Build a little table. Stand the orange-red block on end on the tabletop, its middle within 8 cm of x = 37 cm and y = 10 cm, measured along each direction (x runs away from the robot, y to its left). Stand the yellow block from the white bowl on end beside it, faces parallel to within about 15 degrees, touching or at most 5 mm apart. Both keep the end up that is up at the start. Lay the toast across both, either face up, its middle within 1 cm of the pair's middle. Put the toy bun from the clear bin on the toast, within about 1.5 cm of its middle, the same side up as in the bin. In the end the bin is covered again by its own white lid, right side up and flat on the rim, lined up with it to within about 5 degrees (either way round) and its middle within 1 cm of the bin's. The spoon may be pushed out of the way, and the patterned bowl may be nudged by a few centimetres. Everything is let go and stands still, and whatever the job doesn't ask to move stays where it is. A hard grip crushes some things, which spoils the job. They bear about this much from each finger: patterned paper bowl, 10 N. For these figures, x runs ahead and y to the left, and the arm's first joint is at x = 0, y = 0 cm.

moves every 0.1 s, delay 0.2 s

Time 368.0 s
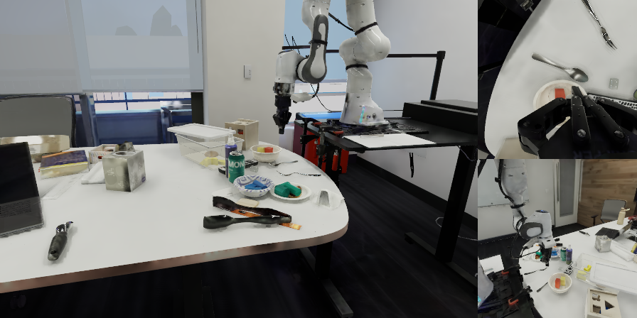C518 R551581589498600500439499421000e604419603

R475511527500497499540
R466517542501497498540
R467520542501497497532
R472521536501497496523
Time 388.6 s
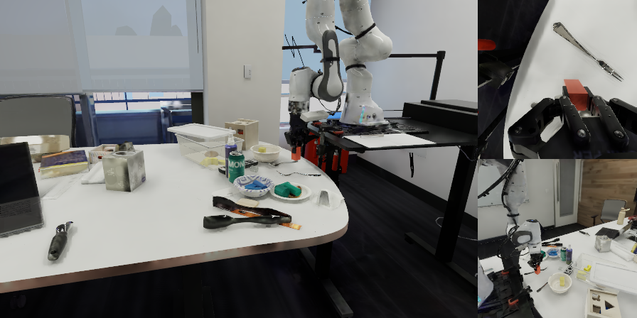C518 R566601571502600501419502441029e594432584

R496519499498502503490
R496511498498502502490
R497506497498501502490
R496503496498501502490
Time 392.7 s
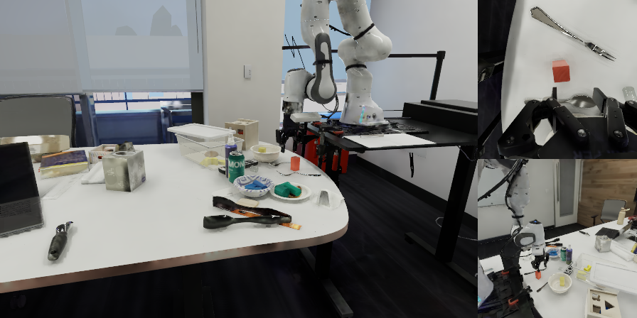C518 R552593580496600500405496468053e595430589

R458475548498551500500
R458485542498547500500
R459492536498543499500
R469498524498533499500
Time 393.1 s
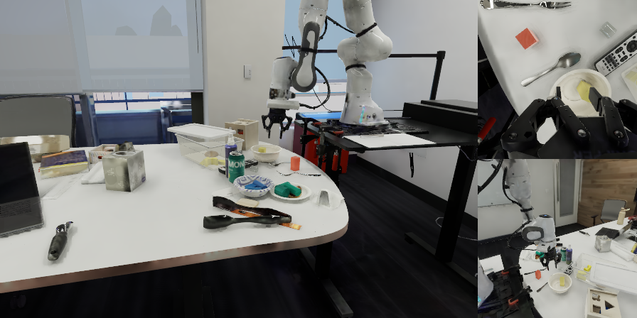C518 R539586597494600502402494517049e598426593

R477502514499525499500
R489504502499515498500
R496504496499508498500
R500502492499504498500
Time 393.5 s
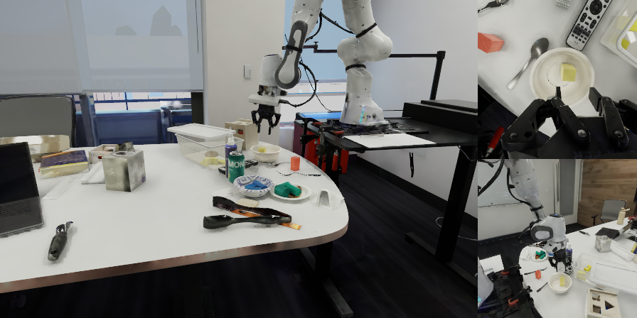C518 R531585604494600503408493539049e596427594

R502501492499503498500
R502499492498502498500
R502499492498502498500
R501498494
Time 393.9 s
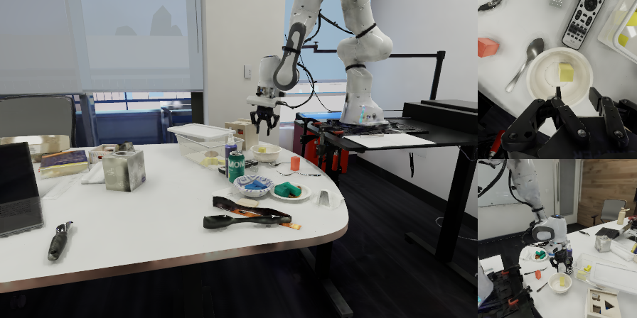C518 R531586604494600504409493541049e595428592

R501499496
R501499498
hold
hold
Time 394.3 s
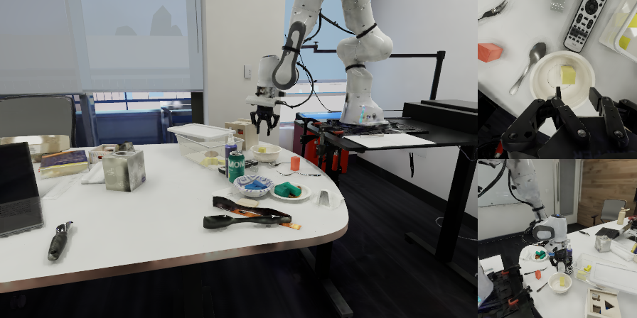C518 R531586602496600503410495543049e596428591

hold
hold
hold
hold
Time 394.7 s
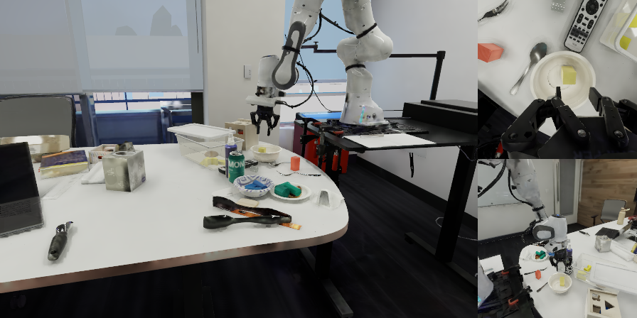C518 R531586602496600503410495543049e596428591

R498509501499500499500
R496518502499500498500
R495532503498500497500
R494545505498501496500
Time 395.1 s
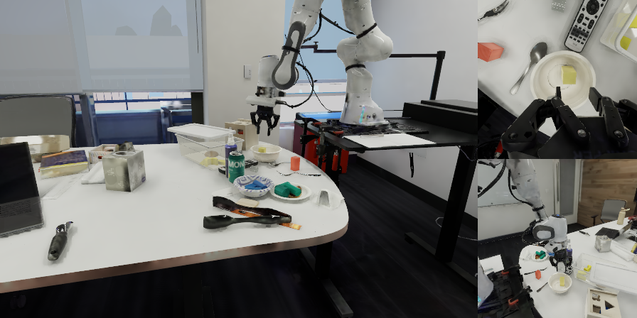C518 R531587602496600502410496542049e594429592

R494546504498501496500
R494544504
R494539501
R494535499
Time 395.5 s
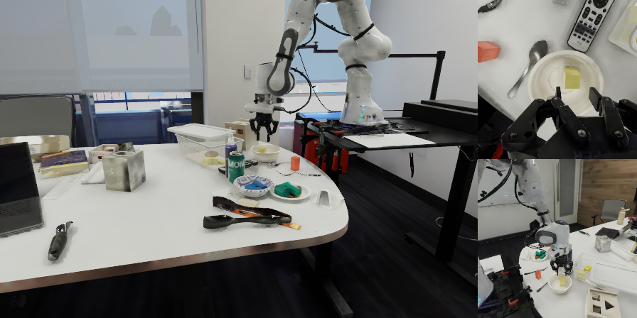C518 R531597604501600500410501543049e587435592

R495529499
R497525500
R497517501501500503500
R496510501501500503500
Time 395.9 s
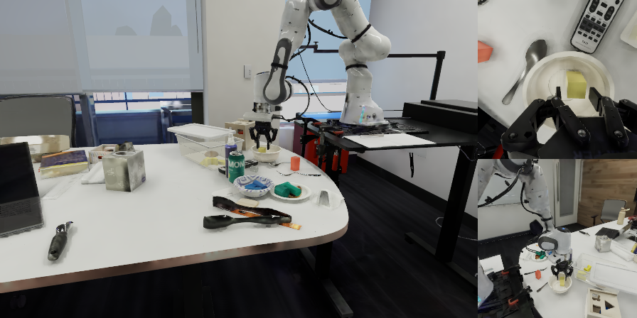C518 R532606603503600499410503543049e581441593

R495506501501500503500
R495503500501500503500
R495502500501500503500
R496503500
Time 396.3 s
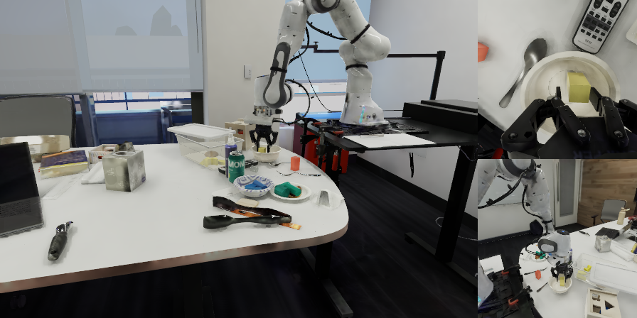C518 R532607603502600500410502543049e579443593

R497503500
R499503501
R500502501
R499500501
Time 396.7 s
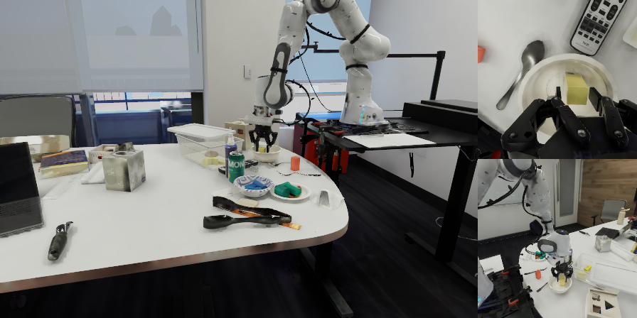C518 R531608603500600501409500543049e579444593

hold
hold
hold
hold
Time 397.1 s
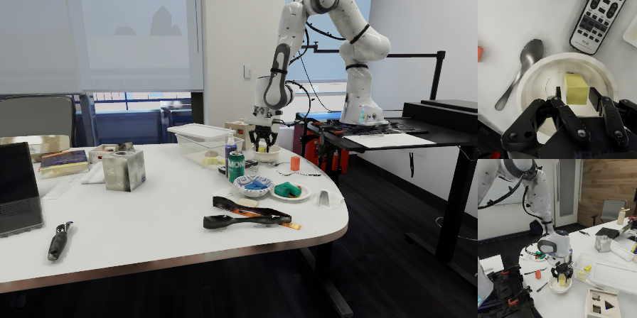C518 R531608604500600501410500543049e579444594

hold
hold
R501500500500500500460
R501500500500500500460
R501500500500500500460
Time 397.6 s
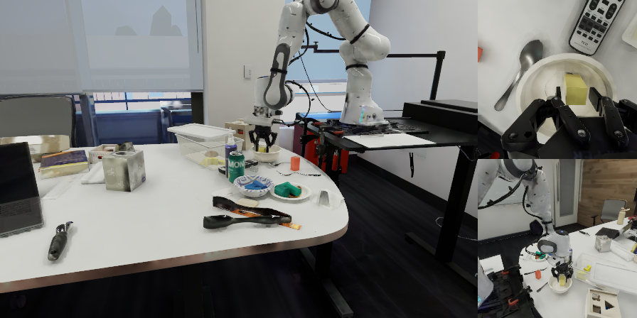C518 R531608604500600501410499543046e579444594

R501500500500500500465
R501500500500500500471
R501500500500500500471
R501500500500500500471
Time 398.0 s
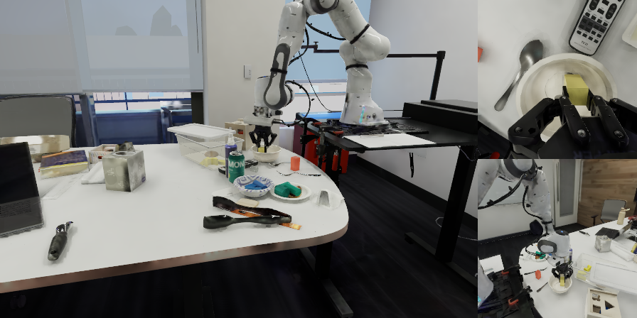C518 R531608604500600501410499543029e579444594

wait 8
R502494501
R504488502
R505476502
R505465502
R508444497
R514427490
R525429479498492498490
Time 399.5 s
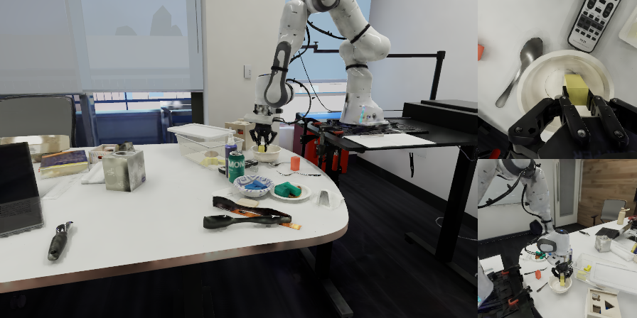C518 R530603605498600502410498543029e583439593

R536437469498484497490
R545458465498468497490
R549475466499456497490
R552492466500447497490
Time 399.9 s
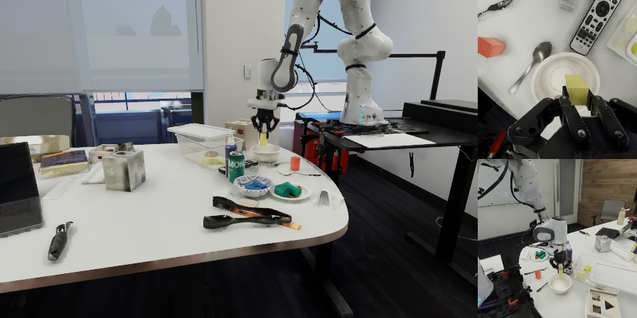C518 R535586598497600501404497529029e595428592

R550502466500443498490
R546510466500446499490
R541514468500451500490
R530512478500463500490
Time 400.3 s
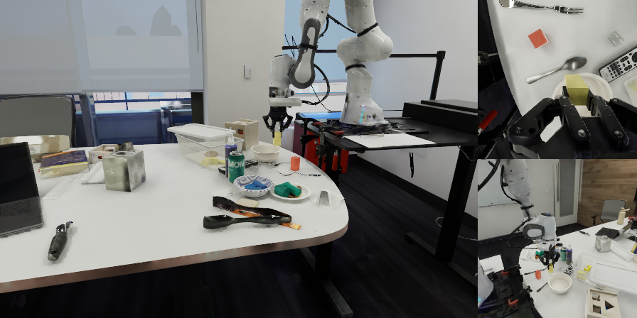C518 R550587587500600500403500475029e601424592

R521510486500472500490
R510507495500483500490
R503504500500491500490
R500502502501496500490
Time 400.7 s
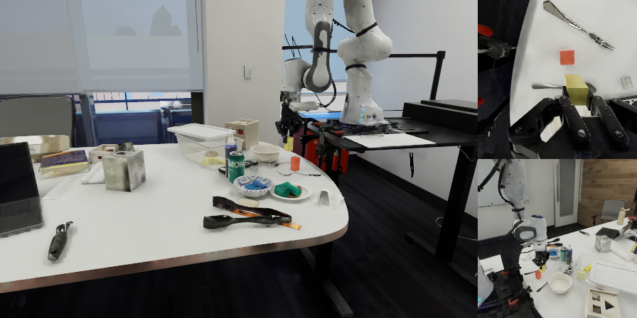C518 R558590580500600499416500446029e601424592

R499502503
R499501502
R499501502
R499501502
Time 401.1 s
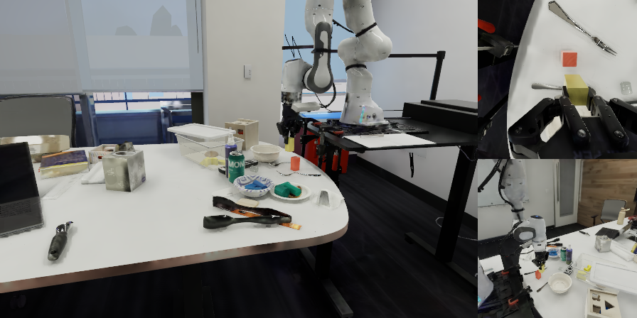C518 R558590580500600499417500444029e600424592

R499501502
hold
hold
R501501498
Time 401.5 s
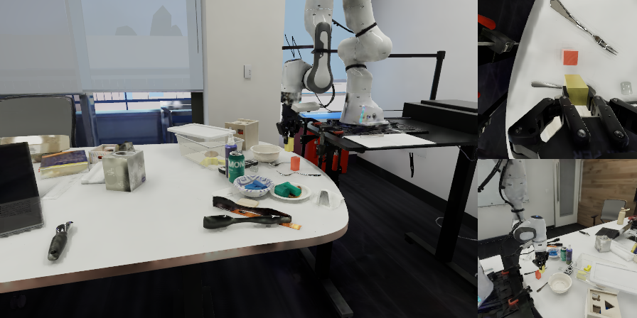C518 R558590581500600500418500442029e600425592

R501500498
hold
hold
hold
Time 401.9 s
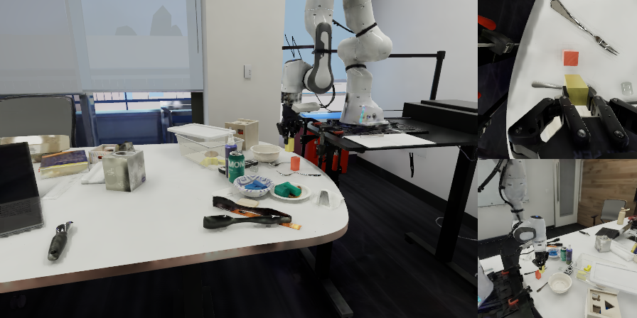C518 R558590580500600500418500443029e600425591

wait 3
R501515499501500501490
R503528498502500502490
R503531497
R503536495
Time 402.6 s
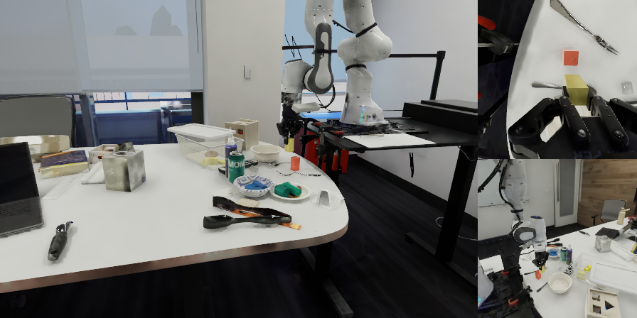C518 R559593581499600502418500443029e598427590

R500534495
R498531495
R497527496
R496523496
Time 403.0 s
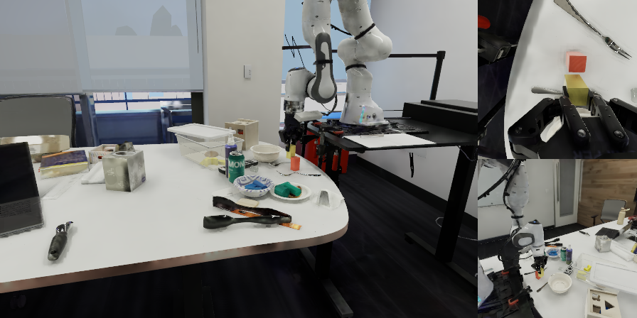C518 R560600580498600503418501442029e592433586

R496517496
R497513495
R498512494
R499511494
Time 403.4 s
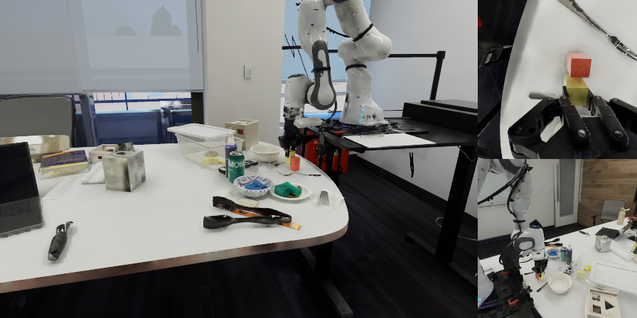C518 R560606580498600504418501443029e588438585

R499510494
R500508493
R501507492
R501505493
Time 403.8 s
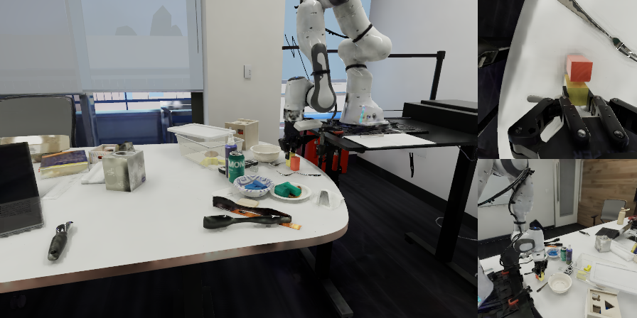C518 R560608580498600504418501442029e586440584

R500503494
R499502496
R498502496
R498501496
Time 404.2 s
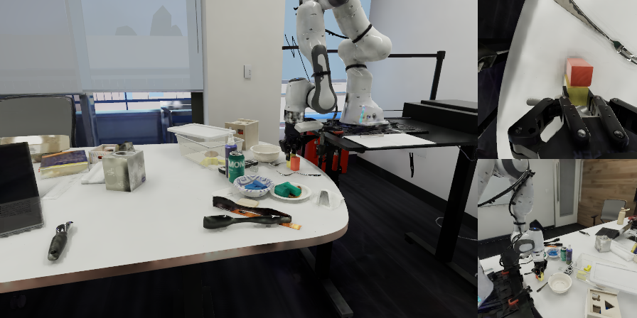C518 R561609578498600503418500442029e585441584

R499502497
R499502497
hold
hold
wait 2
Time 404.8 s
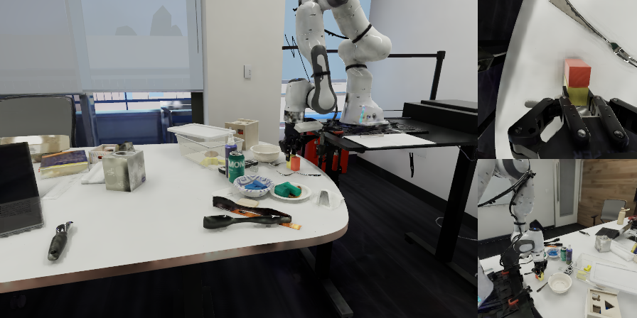C518 R561609578498600502418500443029e585442584

hold
hold
hold
hold
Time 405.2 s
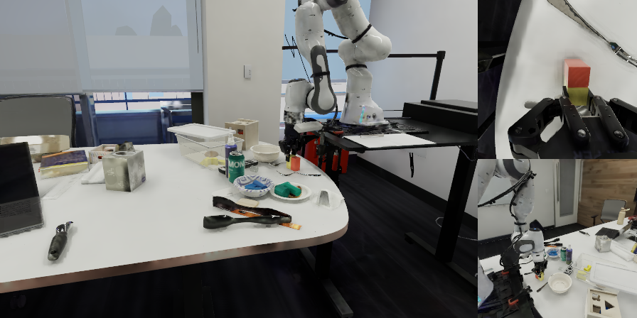C518 R560609578498600502417500444029e584442584

R500498501500499500531
R500497501500500500531
R500489500500500500530
R501481500500500500522
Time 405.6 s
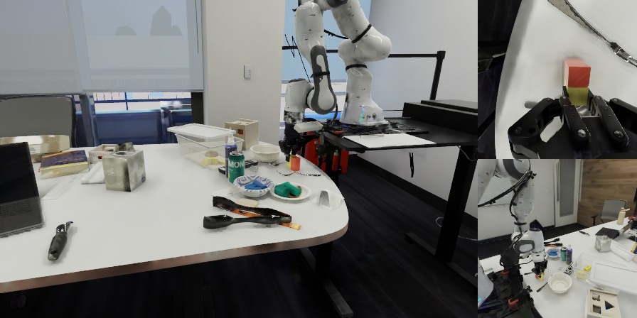C518 R560609578498600502418500443039e585442585

R497459494500500500511
R496439488
R491433471501487499528
R487432455501475498528
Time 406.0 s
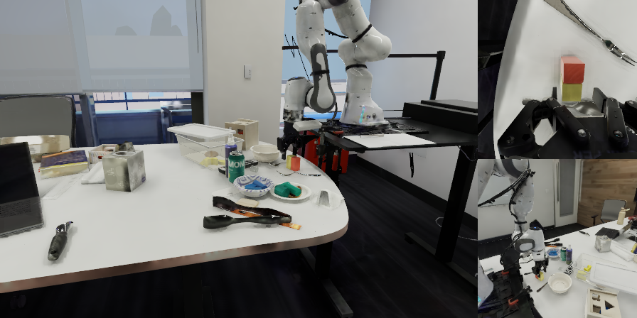C518 R557605577497600502417498444060e590437584

R483449440501462498524
R477467433501453498515
R469487433502450499505
R462502435504450499500
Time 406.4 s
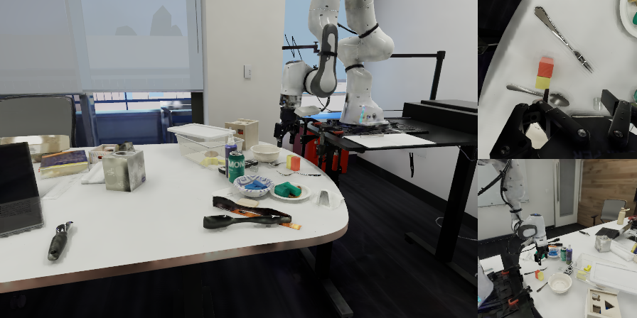C518 R551588559495600500439497421088e602428581

R458512434504450500500
R457519429504450500500
R456523426504450500500
R455524426504450500500
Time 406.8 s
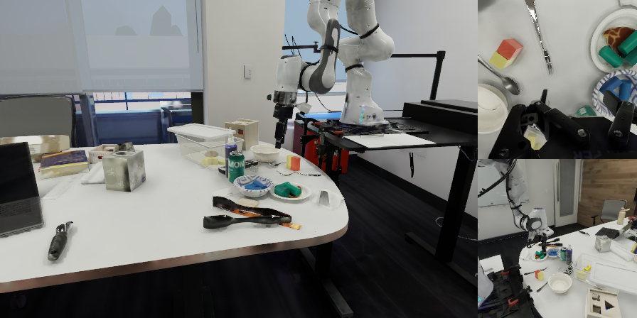C518 R539587535492600497493497400088e600433576

R452524427504451500500
R451523427504451500500
R449522426503451500500
R449522425503450501500
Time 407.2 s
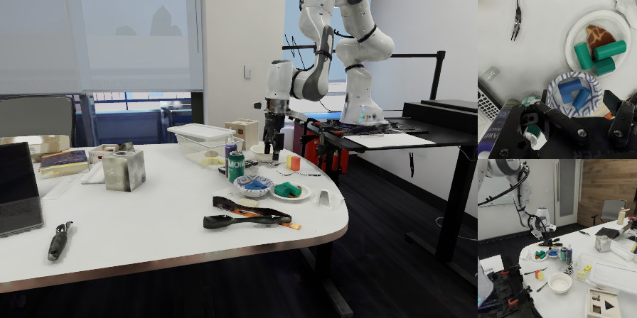C518 R529591515493600495536498407088e593444571

R450521429502453501500
R453522434502457501500
R461519450502467501500
R468517464503476501500
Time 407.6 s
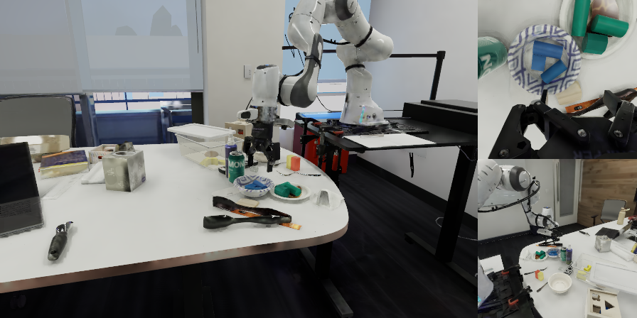C518 R518595493495599491576498435088e585459568

R478513480503485501500
R486509491504492501500
R491506498504496501500
R494503501504497501500
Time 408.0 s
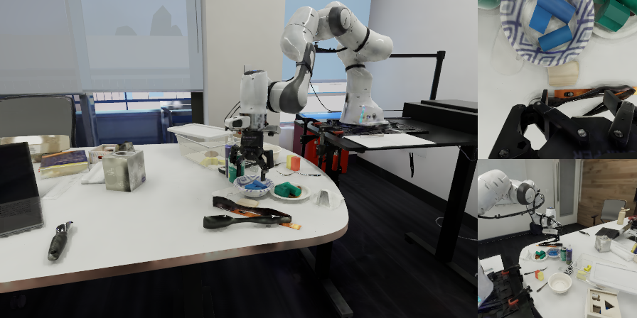C518 R511598484497599489587497450088e581471566

R496502503504498501500
R498501504504498500500
R498501503503499500500
R499501502
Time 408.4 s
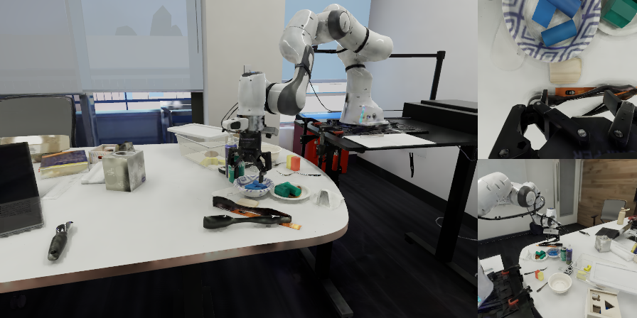C518 R510599483496599491588499452088e581473565

hold
hold
hold
hold
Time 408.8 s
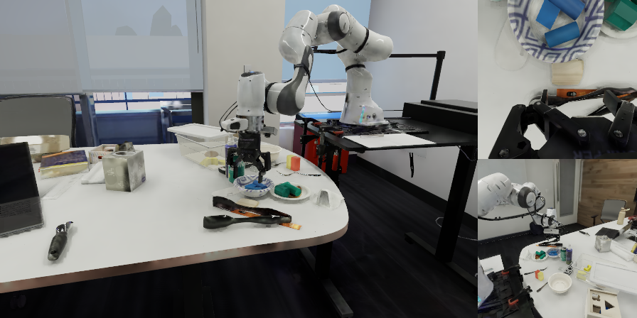C518 R510599484496600492588500453088e581474565

hold
hold
hold
hold
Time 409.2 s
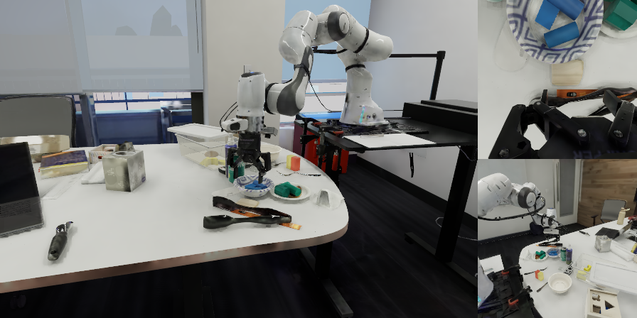C518 R510599484496600492588499452088e580475565

R500508501
R500516502
R499534503
R497550503500499501500
R496552501
R494549499
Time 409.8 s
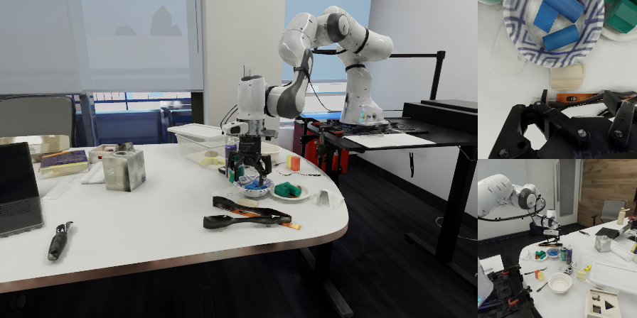C518 R511605485498600493588499452088e580478565

R492537496498498503500
R490527494498498503500
R490515493498498503500
R491507492498497503500
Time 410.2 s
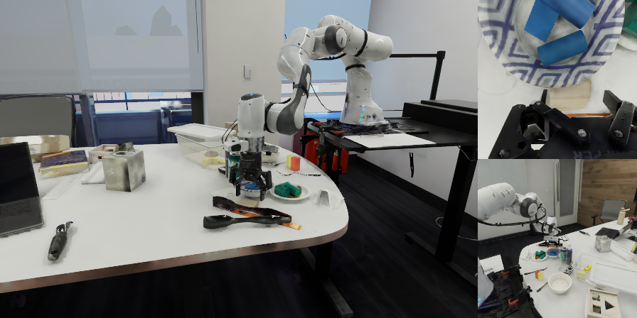C518 R512618487499600494587498451088e579488565

R493503493498497503500
R495501494499497503500
R497501494499497502500
R498501495499497502500
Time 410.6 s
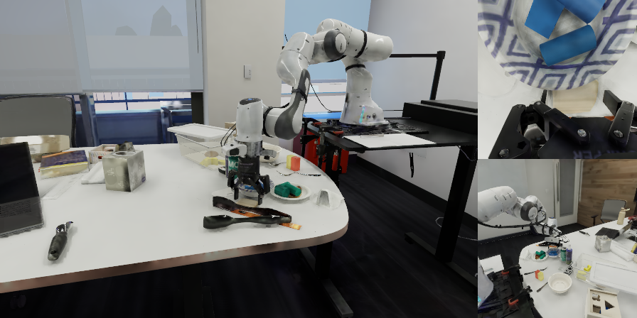C518 R510619486498600493587498451088e579491564

R498502496499498502500
R499502497
R498502499
hold
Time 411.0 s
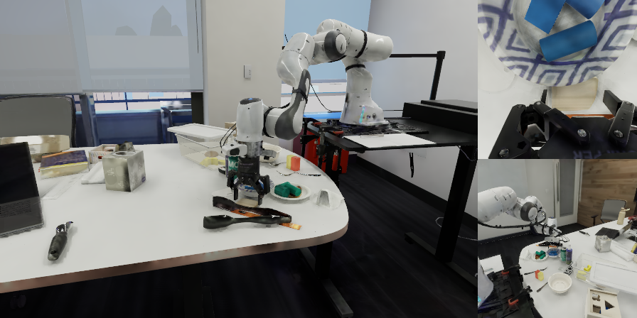C518 R510619485497600492588499453088e580492564

hold
hold
hold
hold
